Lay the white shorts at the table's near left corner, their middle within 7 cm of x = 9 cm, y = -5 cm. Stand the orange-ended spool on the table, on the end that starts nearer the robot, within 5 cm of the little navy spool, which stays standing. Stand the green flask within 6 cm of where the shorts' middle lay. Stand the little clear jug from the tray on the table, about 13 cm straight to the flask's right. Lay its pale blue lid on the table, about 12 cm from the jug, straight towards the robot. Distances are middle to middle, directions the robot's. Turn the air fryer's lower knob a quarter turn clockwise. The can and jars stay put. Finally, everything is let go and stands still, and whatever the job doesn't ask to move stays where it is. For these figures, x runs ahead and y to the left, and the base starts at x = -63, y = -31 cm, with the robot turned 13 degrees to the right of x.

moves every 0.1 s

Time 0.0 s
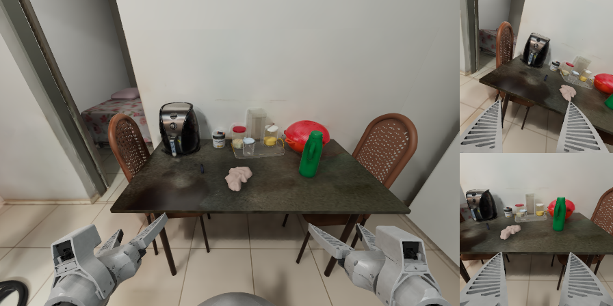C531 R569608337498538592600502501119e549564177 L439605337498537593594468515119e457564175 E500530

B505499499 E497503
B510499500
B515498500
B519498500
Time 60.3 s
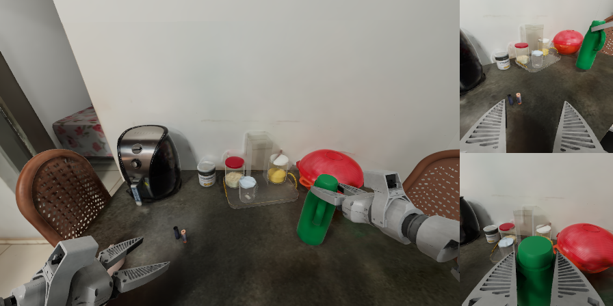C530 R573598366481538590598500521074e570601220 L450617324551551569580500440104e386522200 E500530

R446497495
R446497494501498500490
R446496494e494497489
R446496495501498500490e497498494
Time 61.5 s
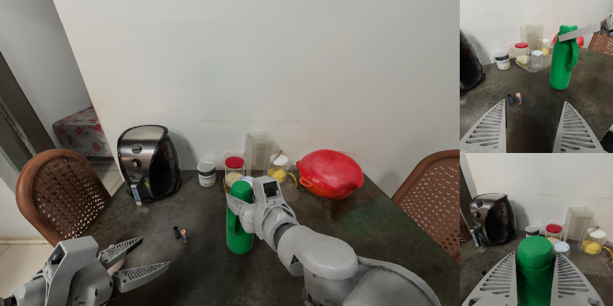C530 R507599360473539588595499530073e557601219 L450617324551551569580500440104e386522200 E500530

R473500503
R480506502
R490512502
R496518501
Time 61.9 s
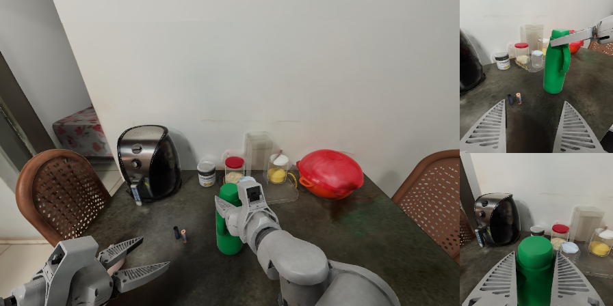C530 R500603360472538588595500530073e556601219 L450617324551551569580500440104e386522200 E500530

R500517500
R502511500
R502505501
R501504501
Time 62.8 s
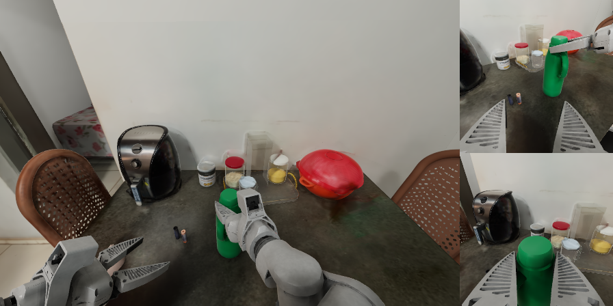C530 R500608360472537588595500530073e559600216 L450617324551551569580500440104e386522200 E500530

hold
hold
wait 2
R500501499500500500540
R500501499500500500540
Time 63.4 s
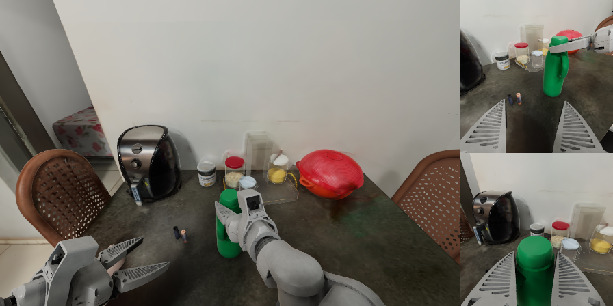C530 R500608360472537588595500530090e559600215 L450617324551551569580500440104e386522200 E500530

R500501500500500500540
R500500501500500500514
R499499500500500500505
hold
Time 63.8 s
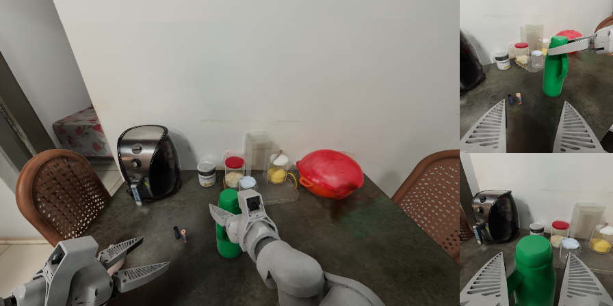C530 R500608360472538588595500530117e559600215 L450617324551551569580500440104e386522200 E500530

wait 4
R500492499502500500500
R501484497503500501500
R504468495506500502500
R505457493509500503500
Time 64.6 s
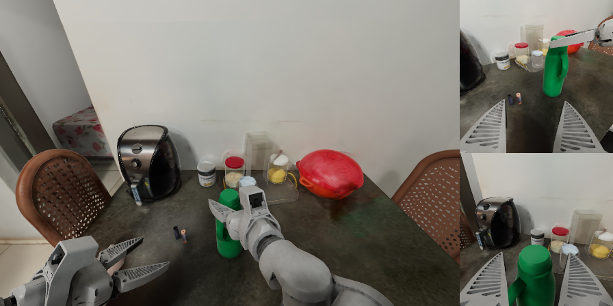C530 R501599359471532590595500530117e560600215 L450617324551551569580500440104e386522200 E500530

R514461502507500502500
R522470511504499501500
R535477526501498500500
R542479536499497499500
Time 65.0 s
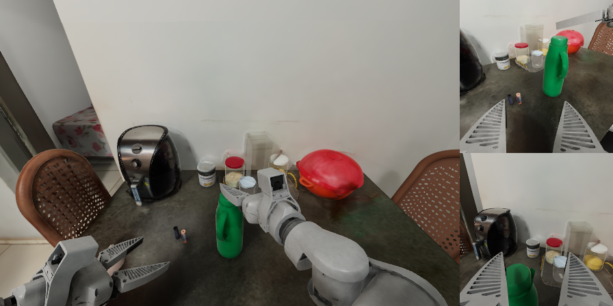C530 R512589365469528591595500532117e563601221 L450617324551551569580500440104e386522200 E500530

R544488543499497499500
R541496546499497500500
R533519545497496499500
R525535543496494498500
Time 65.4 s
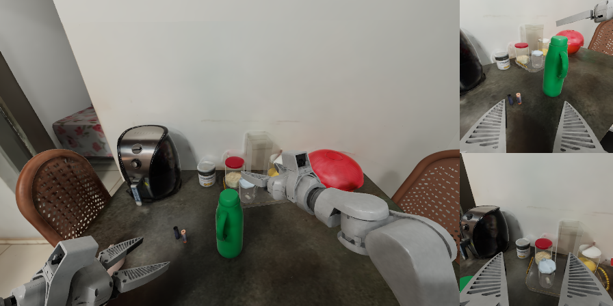C530 R526593382464532588593500538117e566605239 L450617324551551569580500440104e386522200 E500530

R518548538496492497500
R514553534496492497500
R510557531496493497500
R508557529496494497500
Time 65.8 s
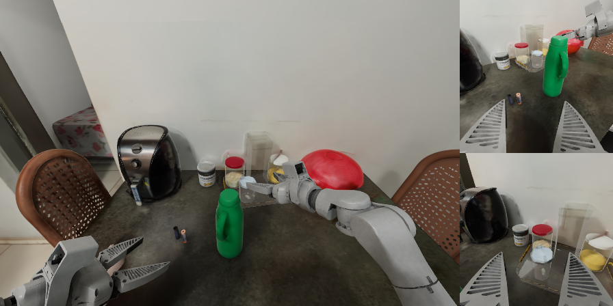C530 R531615395456539581588500547117e576604248 L450617324551551569580500440104e386522200 E500530

R505557527497494497500
R506555527497494497500
R506546524497495497500
R507535521498496498500
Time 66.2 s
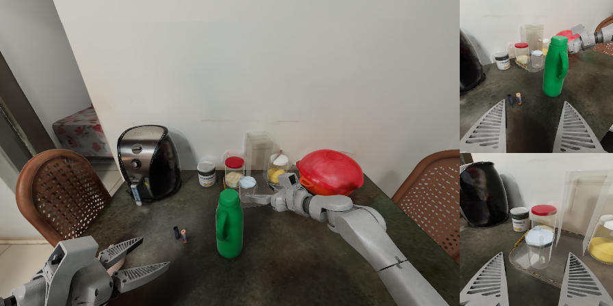C530 R531636403451545575584501554117e579603256 L450617324551551569580500440104e386522200 E500530

R505522515
R504514510500499499500
R501505505
R501500503
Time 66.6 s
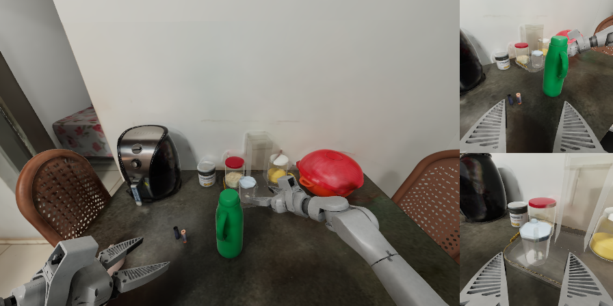C530 R532642406450546574583501556117e579602260 L450617324551551569580500440104e386522200 E500530

R501498502
R501499502
hold
hold
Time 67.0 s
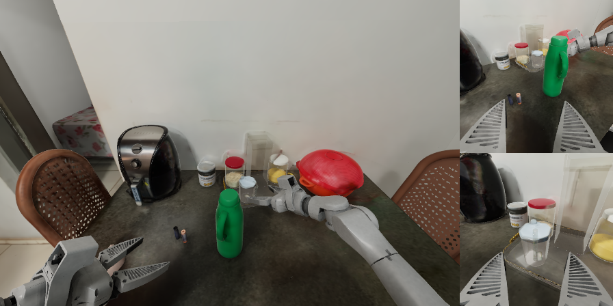C530 R533641407450546574583500556117e579602261 L450617324551551569580500440104e386522200 E500530

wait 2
R492506511500499500500
R484512523500498500500
R482512529501497500500
R484508528
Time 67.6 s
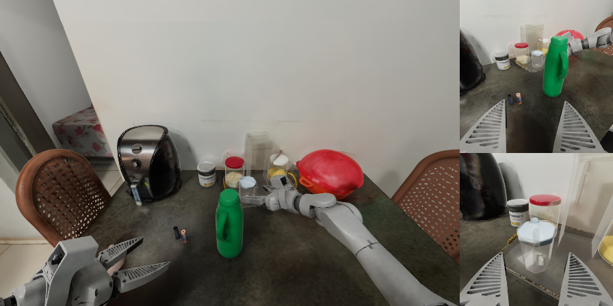C530 R527647414448546572581500559117e575601268 L450617324551551569580500440104e386522200 E500530

R487507524
R488506519
R494503512
R495502509
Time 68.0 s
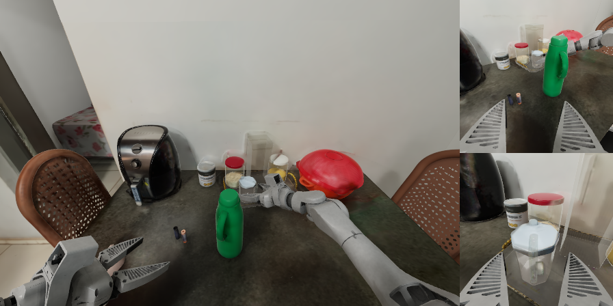C530 R523649420448546572581500559117e571599275 L450617324551551569580500440104e386522200 E500530

R494503509
R494503509
R495502508
R496502506
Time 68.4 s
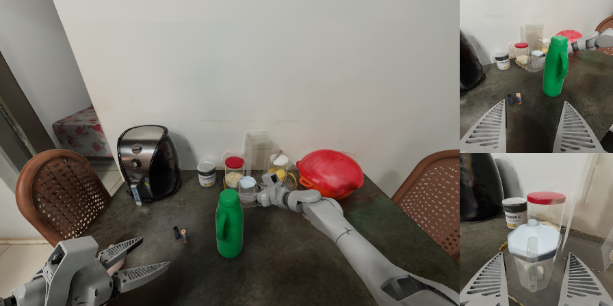C530 R521651423448546572581500559117e569598278 L450617324551551569580500440104e386522200 E500530

R496502505
R497502505
R497502506
R497502505
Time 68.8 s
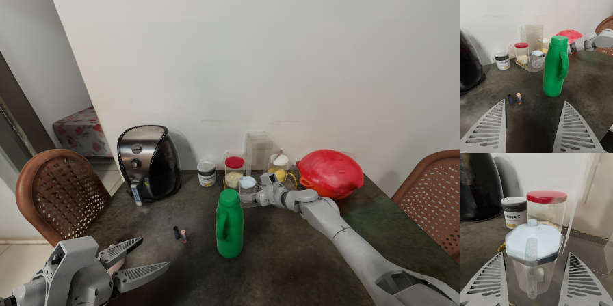C530 R520652425448545572581500559117e568598279 L450617324551551569580500440104e386522200 E500530

R498500503
hold
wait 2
R500500501500501500491
R500500501500501500491
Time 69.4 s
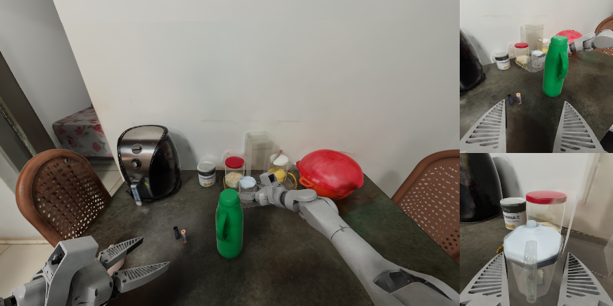C530 R520652425448545573581499558110e567597280 L450617324551551569580500440104e386522200 E500530

R499501500499500500483
R500502499499500500483
R500501500500500500483
R500501500500500500483
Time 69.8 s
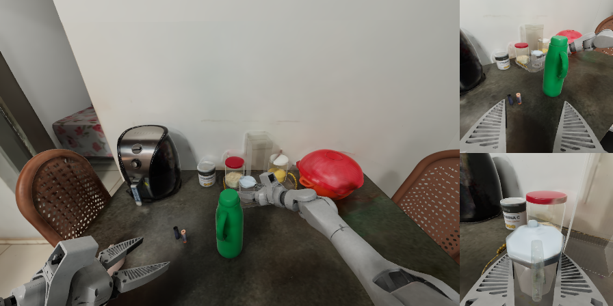C530 R520652425448545572581500558086e567597280 L450617324551551569580500440104e386522200 E500530

R500501500500500500483
R500501500500500500483
R500501500500500500491
R500501500500500500491
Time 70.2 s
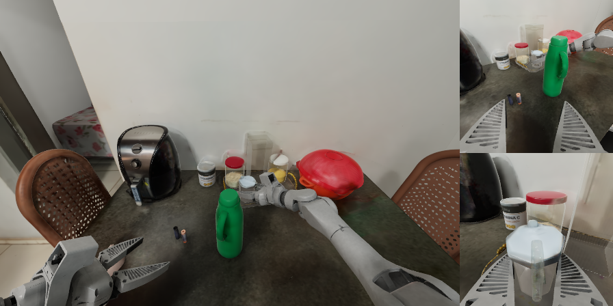C530 R520652425448545573581500558086e567597280 L450617324551551569580500440104e386522200 E500530

R500500500500500500491
R501500500
R501500500
R500500500
R500493499 L506502498500502499500
R501485498 L513504496
R503472495 L531509492500506500500e503521496
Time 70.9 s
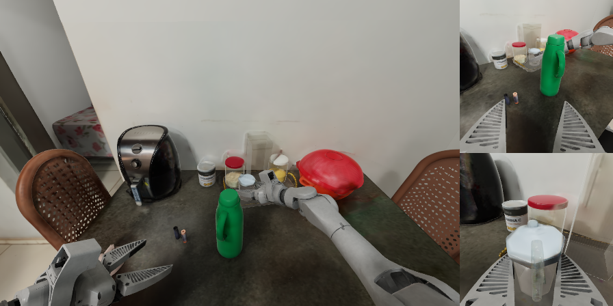C530 R519648425448546572581499559086e569598279 L454619322553551567579499438104e385524201 E500530

R506463492 L545511489501509500500e502528499
R507471475499496501490 L553511489502510500500
R508484460499491501490 L557512487501510500500
R513498446499487500490 L562510490501511499500
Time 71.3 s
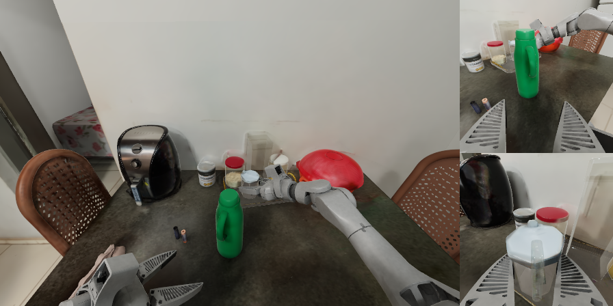C530 R522637414442545568576499565086e577599272 L475625316562551560570499428104e384534206 E500530

R515502438500486500490 L563507493501512499500e489529536
R516503434500486500490 L562500500501517500500e488528549
R514503432500485500490 L559493507502522500500
R514503433500485500490 L553489511503522500500
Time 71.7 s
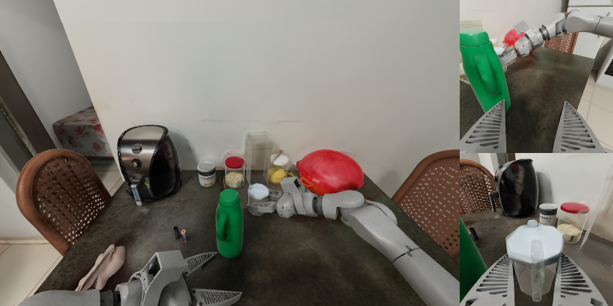C530 R527637390429545555561499579086e591598259 L500625314576549543551497414104e379544226 E500530

R513502433499485500490 L544489514503520501500
R513502432499485500490 L538487517503518501500e500513562
R513502432500485500490 L533484521504517501500e505526549
R513502432500485500490 L532480526504515500500
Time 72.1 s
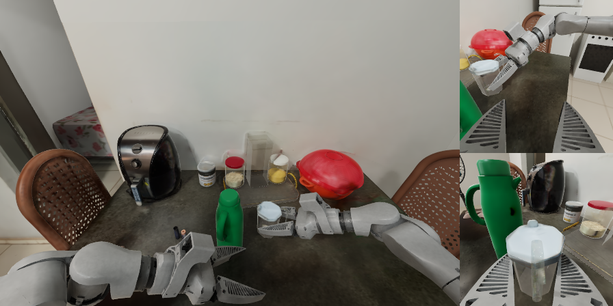C530 R532638364420546539543499590086e601594246 L515623315584549523528496404104e380550249 E500530

R512502432499485500490 L531478528505514499500e513538541
R512501434499486500490 L532477528505514499500e518539541
R511500436500486501490 L533478526504513499500
R509500446500488501490e523478481 L524482522503509499500
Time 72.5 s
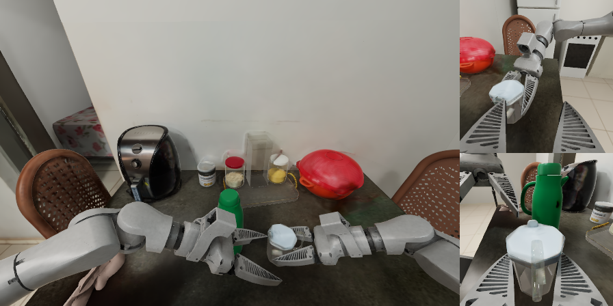C530 R537638340414545522524499597086e608589237 L527618321587548507509498400104e386563263 E500530

R508501456499491500490e525475486 L515486517503505499500
R507502470499494499490 L507494508
R503501479500496500490 L502498503
R501497491e509490499
